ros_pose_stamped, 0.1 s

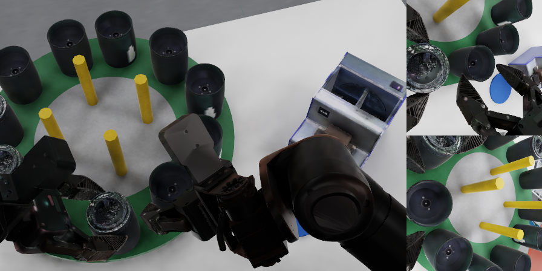R 450 2 110, 56 30 -77, 47 -88 0, 83. L 420 94 104, 16 -64 -75, -96 -29 4, 69. Camera 122 13 838, 49 -9 -87, -17 -98 0
right_pose: {position: {x: 0.4500, y: 0.0021, z: 0.1099}, orientation: {x: -0.912, y: -0.230, z: -0.329, w: 0.084}}
right_gripper: {position: 0.0826}
left_pose: {position: {x: 0.4205, y: 0.0945, z: 0.1036}, orientation: {x: 0.756, y: -0.553, z: 0.269, w: 0.224}}
left_gripper: {position: 0.0690}

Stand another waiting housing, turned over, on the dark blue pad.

right_pose: {position: {x: 0.4293, y: -0.0124, z: 0.1368}, orientation: {x: -0.912, y: -0.215, z: -0.333, w: 0.108}}
right_gripper: {position: 0.0830}
left_pose: {position: {x: 0.4123, y: 0.0880, z: 0.1316}, orientation: {x: 0.774, y: -0.501, z: 0.279, w: 0.270}}
left_gripper: {position: 0.0458}
